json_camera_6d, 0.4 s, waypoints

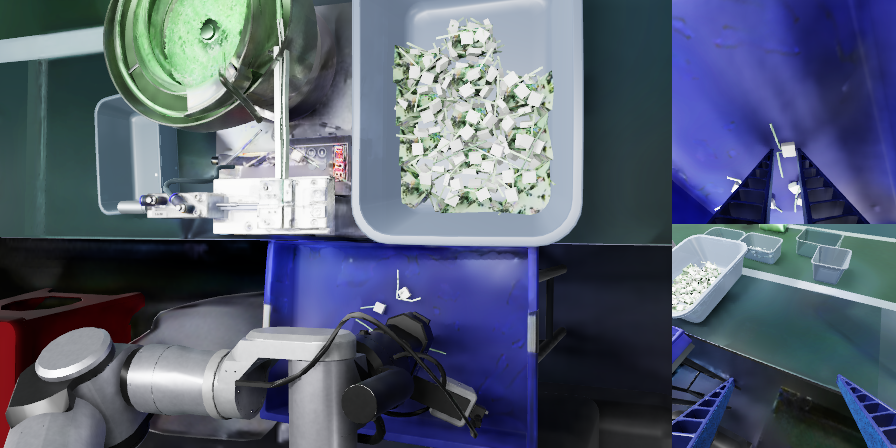R 461 83 509, -4 -72 69, 85 -39 -36, 103. L 109 166 920, 47 5 88, -39 91 16, 25. Camera 856, -41 -2 -91
{"right": {"position": [0.461, 0.083, 0.509], "rotation": [-0.529, -0.574, -0.626, 0.848, -0.389, -0.360], "gripper": 0.103}, "left": {"position": [0.109, 0.166, 0.920], "rotation": [0.790, 0.419, -0.448, -0.390, 0.907, 0.162], "gripper": 0.025}}

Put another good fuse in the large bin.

{"right": {"position": [0.461, 0.083, 0.509], "rotation": [-0.529, -0.574, -0.626, 0.848, -0.389, -0.360], "gripper": 0.103}, "left": {"position": [0.109, 0.166, 0.922], "rotation": [0.790, 0.418, -0.449, -0.391, 0.907, 0.157], "gripper": 0.000}}
